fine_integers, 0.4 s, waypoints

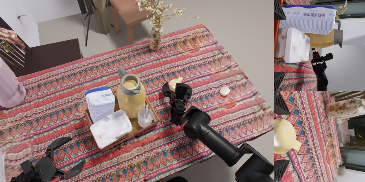R 597 -354 20, 78 -42 -47, -47 -88 0, 100. L 426 198 138, 29 -94 -18, -95 -30 1, 107. Camera 222 31 925, 41 -16 -90, -37 -93 0
59743,-35437,1983,24197,-6112,14600,9960,42645,19816,13801,15784,-11556,13139,10743

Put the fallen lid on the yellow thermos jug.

60097,-35418,1855,24238,-6066,14617,6498,42644,19807,13800,15781,-11557,13139,10780
